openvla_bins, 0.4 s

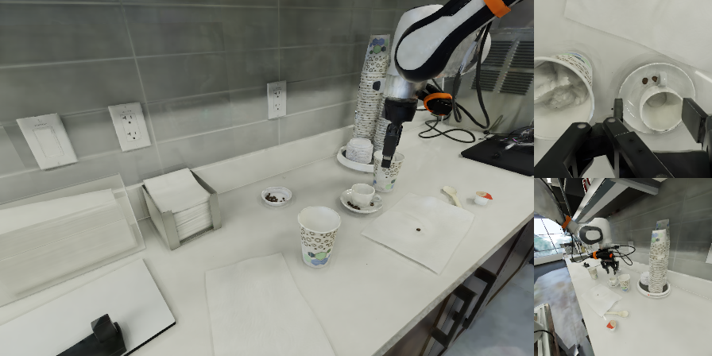R 325 -48 699, 1 88 48, -48 42 -77, 56. Camera 447, -3 -88 -48

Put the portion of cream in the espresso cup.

167 123 125 128 147 138 162
